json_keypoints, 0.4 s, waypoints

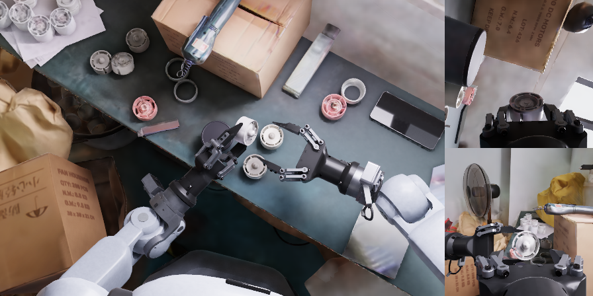R 404 12 178, 24 96 -17, 97 -23 5, 79. L 414 62 167, 83 -52 19, 6 43 90, 56. Camera 110 34 1329, 22 5 -97, 24 -97 0
{"right": {"points": [375.8, -103.1, 199.3, 356.4, 23.0, 175.7, 452.5, 0.0, 180.9]}, "left": {"points": [313.8, 123.9, 143.8, 415.9, 77.8, 201.3, 411.5, 45.3, 132.3]}}

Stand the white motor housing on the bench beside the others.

{"right": {"points": [385.2, -62.0, 187.8, 365.1, 64.0, 163.7, 461.8, 41.2, 168.9]}, "left": {"points": [313.1, 123.2, 143.9, 414.1, 68.5, 183.0, 412.0, 53.4, 151.0]}}
